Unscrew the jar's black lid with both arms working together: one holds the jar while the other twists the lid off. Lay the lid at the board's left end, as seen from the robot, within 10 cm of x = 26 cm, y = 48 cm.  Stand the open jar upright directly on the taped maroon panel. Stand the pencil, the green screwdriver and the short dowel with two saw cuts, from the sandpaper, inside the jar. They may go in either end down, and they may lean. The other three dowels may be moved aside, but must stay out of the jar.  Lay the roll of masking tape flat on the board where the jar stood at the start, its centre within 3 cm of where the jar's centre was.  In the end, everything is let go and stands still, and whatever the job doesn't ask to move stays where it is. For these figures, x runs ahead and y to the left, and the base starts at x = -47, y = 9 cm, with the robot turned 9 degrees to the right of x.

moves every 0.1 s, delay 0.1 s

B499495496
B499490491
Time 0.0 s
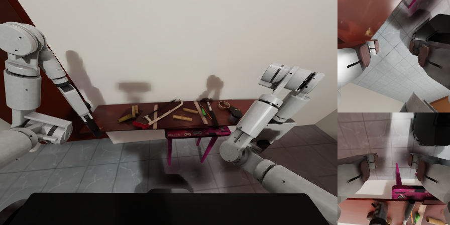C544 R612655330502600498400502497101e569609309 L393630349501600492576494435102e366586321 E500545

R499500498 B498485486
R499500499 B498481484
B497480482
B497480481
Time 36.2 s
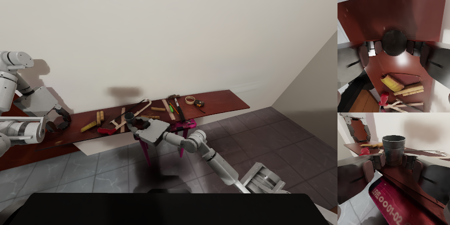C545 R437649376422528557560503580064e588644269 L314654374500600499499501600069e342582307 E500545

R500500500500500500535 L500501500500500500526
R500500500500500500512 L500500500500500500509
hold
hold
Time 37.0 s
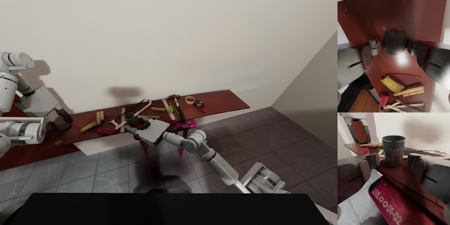C545 R437649376422527557560503580097e588644269 L314655374500600499499501600092e342583307 E500545

hold
hold
hold
hold
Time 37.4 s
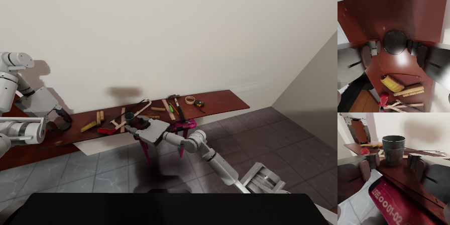C545 R437649376422527557560503580097e588644269 L314655374500600499499501600092e342583307 E500545

hold
hold
hold
hold
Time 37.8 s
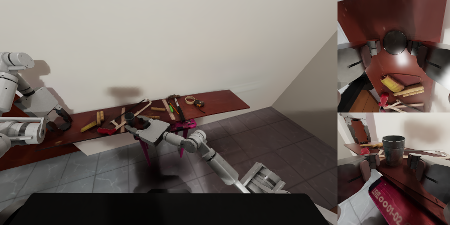C545 R437649376422527557560503580097e588644269 L314655374500600499499501600093e342583307 E500545

hold
hold
hold
hold
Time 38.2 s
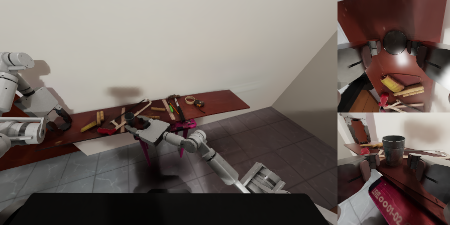C545 R437649376422527557560503580097e588644269 L314655374500600499499501600092e342583307 E500545

hold
hold
hold
hold
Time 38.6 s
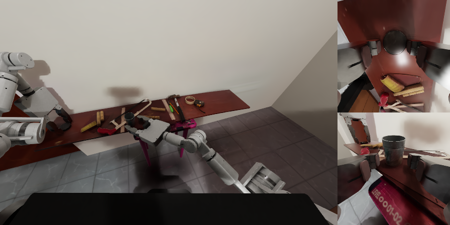C545 R437649376422527557560503580097e588644269 L314655374500600499499501600090e342583307 E500545

hold
hold
hold
R504497497 L500496500
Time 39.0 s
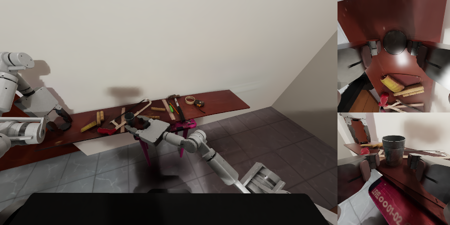C545 R437649376422527557560503580097e589644269 L314655374500600499499501600092e342583307 E500545

R509495493 L500492500
R511495492 L500491500
R511496493 L500491500
R506497497 L500494500
